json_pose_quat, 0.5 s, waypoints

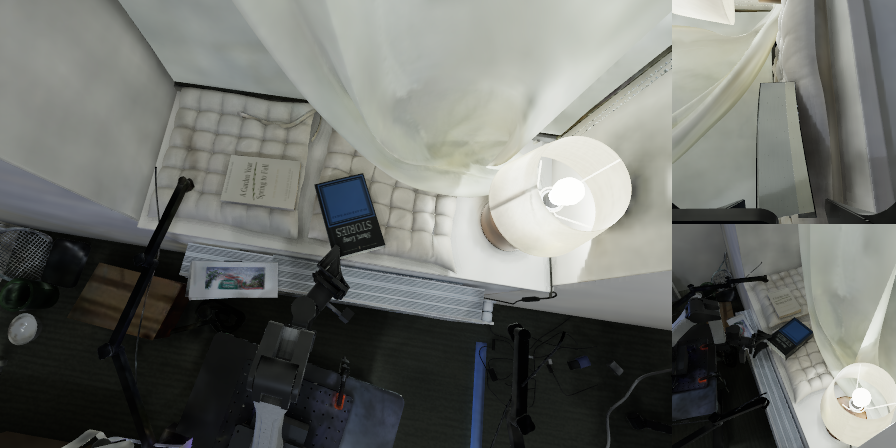R 509 13 80, 93 -34 -11, -11 3 -99, 73. Camera 364 -45 1046, 22 8 -97, 33 -95 0
{"arm": {"position": [0.509, 0.013, 0.080], "rotation": [0.378, -0.429, 0.608, -0.550], "gripper": 0.073}}

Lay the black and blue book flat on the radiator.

{"arm": {"position": [0.519, 0.011, 0.084], "rotation": [0.381, -0.428, 0.604, -0.554]}}
